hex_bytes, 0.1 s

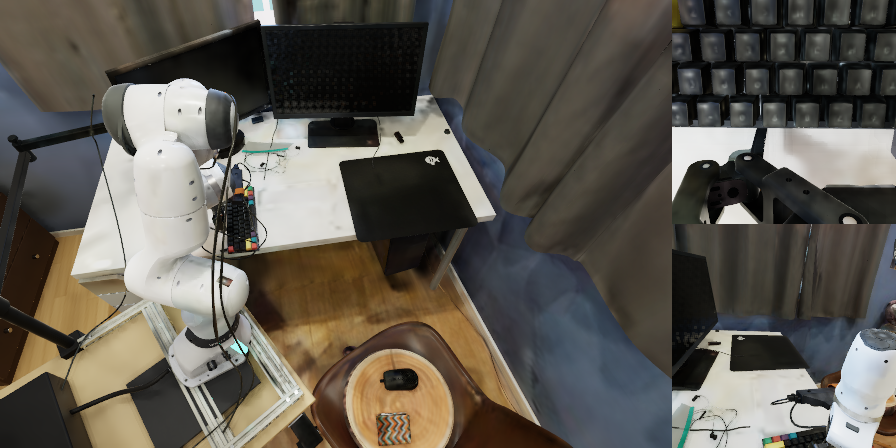R -400 1021 742, -1 100 2, 20 2 -98, 88. Camera 1039, 0 81 58, 100 0 0

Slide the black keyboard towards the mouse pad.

8667EA8008027FD861010
